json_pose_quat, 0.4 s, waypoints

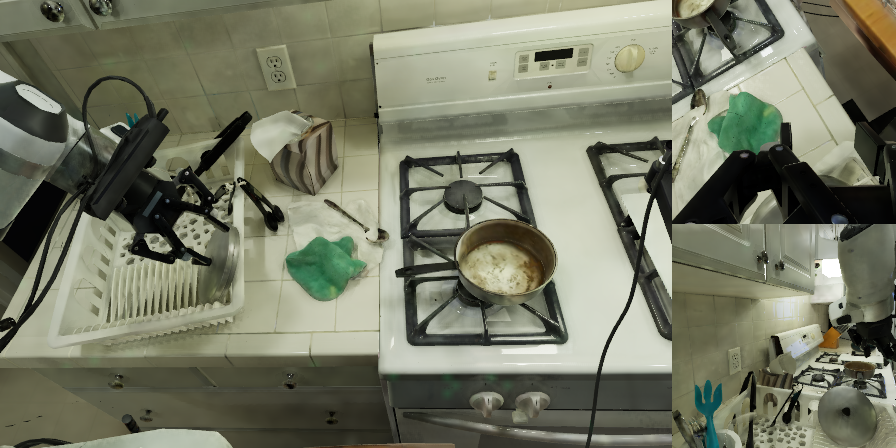R 352 3 246, -13 -61 -79, -86 46 -21, 52. Camera -49 -270 772, 62 13 -78, 2 -99 -15
{"arm": {"position": [0.352, 0.003, 0.246], "rotation": [0.215, 0.457, -0.827, 0.247], "gripper": 0.052}}

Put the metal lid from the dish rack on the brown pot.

{"arm": {"position": [0.406, 0.128, 0.169], "rotation": [0.273, 0.655, -0.632, 0.310], "gripper": 0.051}}
